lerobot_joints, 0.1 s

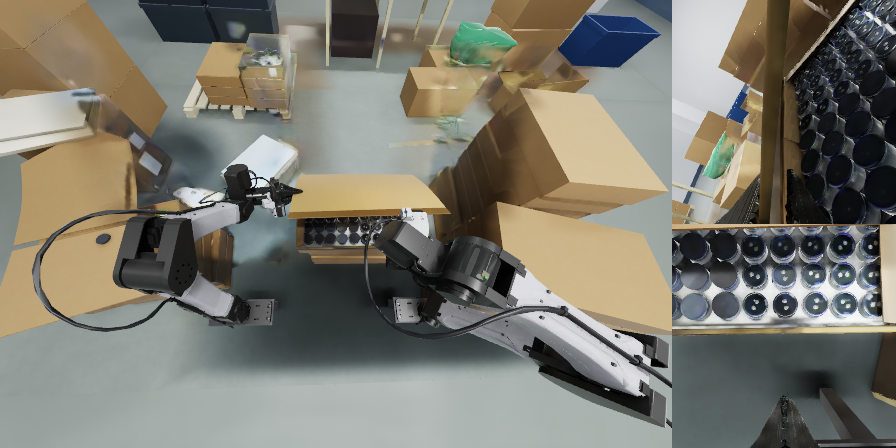R joints 56 68 76 -83 22 54, 168 -168 267, 43 -1 -90, -2 -100 1, 0. L joints -5 107 52 24 73 85, 374 111 181, 15 -98 -14, -58 3 -81, 11. Camera 57 -1 752, 34 -1 -94, -2 -100 1
{"right_j1.pos": 56.2, "right_j2.pos": 68.0, "right_j3.pos": 75.5, "right_j4.pos": -83.3, "right_j5.pos": 21.5, "right_j6.pos": 53.9, "right_grip.pos": 0, "left_j1.pos": -5.4, "left_j2.pos": 107.2, "left_j3.pos": 52.2, "left_j4.pos": 24.1, "left_j5.pos": 73.1, "left_j6.pos": 84.9, "left_grip.pos": 12}

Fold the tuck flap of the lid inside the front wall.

{"right_j1.pos": 56.2, "right_j2.pos": 68.0, "right_j3.pos": 75.5, "right_j4.pos": -83.3, "right_j5.pos": 21.5, "right_j6.pos": 53.9, "right_grip.pos": 0, "left_j1.pos": -4.1, "left_j2.pos": 102.8, "left_j3.pos": 46.5, "left_j4.pos": 27.0, "left_j5.pos": 75.8, "left_j6.pos": 84.4, "left_grip.pos": 6}
